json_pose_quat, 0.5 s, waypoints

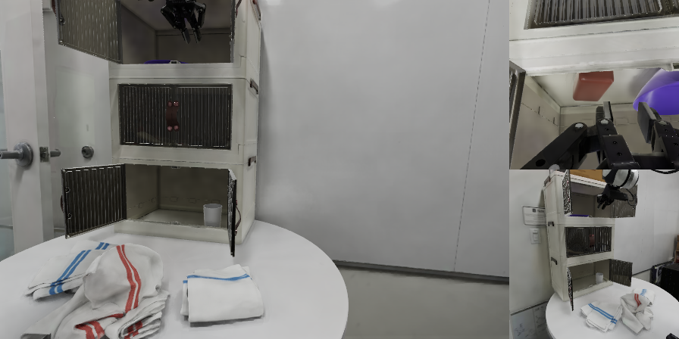R 798 -32 646, 75 -5 -66, 10 99 4, 30. Camera 47 -354 347, 98 16 -12, 16 -99 3
{"arm": {"position": [0.798, -0.032, 0.646], "rotation": [0.414, 0.056, 0.909, -0.003], "gripper": 0.030}}

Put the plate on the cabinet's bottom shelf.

{"arm": {"position": [0.817, -0.006, 0.646], "rotation": [0.321, 0.255, 0.894, 0.183]}}
